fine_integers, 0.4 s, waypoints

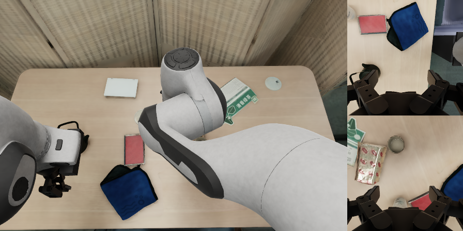R 470 -46 205, 0 1 -100, -89 45 1, 85. L 320 244 297, -2 0 -100, -100 2 2, 85. Camera 185 -21 878, 43 -2 -90, -5 -100 0
47025,-4572,20475,16425,-26778,-118,8492,32017,24374,29717,21944,-22286,-262,8495

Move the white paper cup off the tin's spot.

55388,7354,12515,12796,-28686,46,8492,32016,24374,29717,21944,-22286,-262,8495
